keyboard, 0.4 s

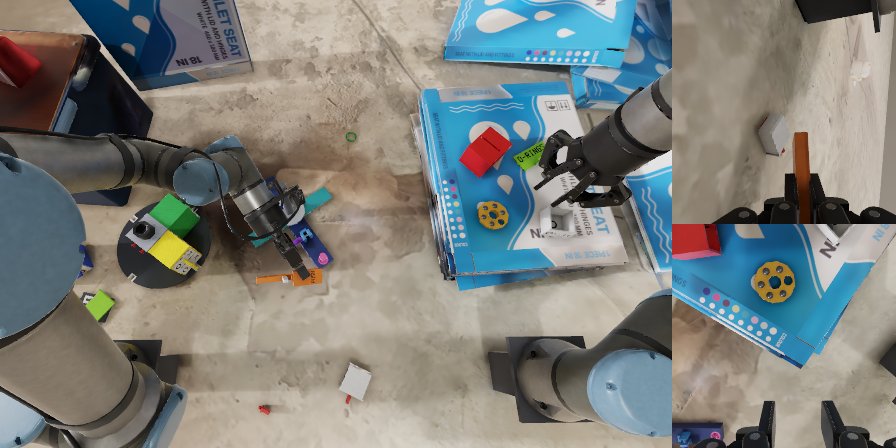R 369 514 238, -7 100 -5, 59 0 -81, 33. L -63 740 143, 52 48 -71, 25 -88 -41, 10. Camera 945, 1 94 33, 100 -1 0

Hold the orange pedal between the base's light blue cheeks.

R> x1 L> a4 r2 q1 x10
